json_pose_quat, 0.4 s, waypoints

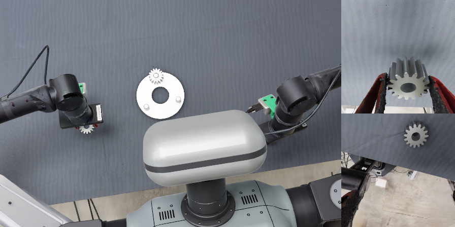R 156 -229 145, -29 3 -96, 21 -97 -9, 95. L 288 250 77, -18 0 -98, -3 -100 0, 42. Camera 78 59 1314, 16 -3 -99, -18 -98 0
{"right": {"position": [0.156, -0.229, 0.145], "rotation": [0.031, -0.983, -0.111, 0.142], "gripper": 0.095}, "left": {"position": [0.288, 0.250, 0.077], "rotation": [0.001, -0.996, 0.014, 0.089], "gripper": 0.042}}

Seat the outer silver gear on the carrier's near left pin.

{"left": {"position": [0.322, 0.127, 0.072], "rotation": [0.001, -0.996, 0.016, 0.091], "gripper": 0.000}}
